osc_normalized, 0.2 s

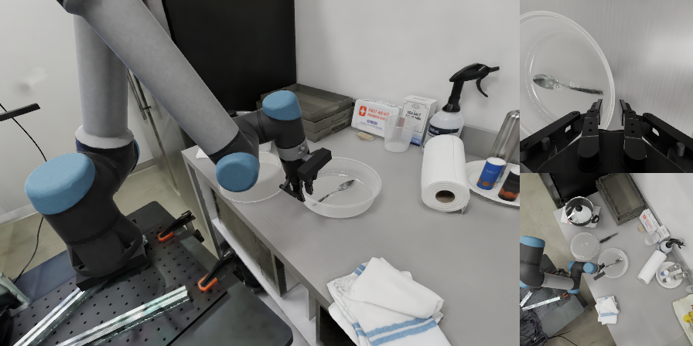R 506 -88 77, 22 4 -97, -96 -15 -22, 26. Camera 164 -550 545, 35 75 -56, 87 -49 -12

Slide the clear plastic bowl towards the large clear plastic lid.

[-0.018, -0.004, 0.073, 0.000, 0.000, 0.000, -0.17]
